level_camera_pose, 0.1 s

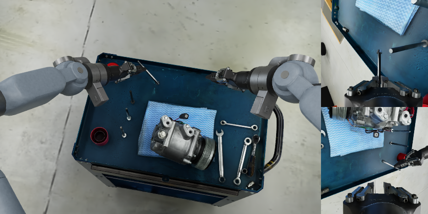R 149 955 421, -53 77 37, -78 -61 14, 21. L -57 1094 516, 67 63 40, -63 76 -16, 7. Camera 1160, 0 94 33, 100 0 0
R537739355447577537422439514021 L486774379567563540437576484007

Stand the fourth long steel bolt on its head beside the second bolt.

R537739355447577537422439514022 L484772378569560540434576500000
